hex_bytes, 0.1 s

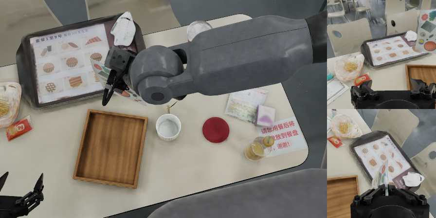R -126 795 361, -39 83 39, 33 -28 90, 9. L -352 865 103, 4 60 80, 100 0 -5, 89. Camera 1080, 0 95 31, 100 0 0

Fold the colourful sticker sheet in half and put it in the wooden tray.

8026EF83E860841778FFF800800800800800800000
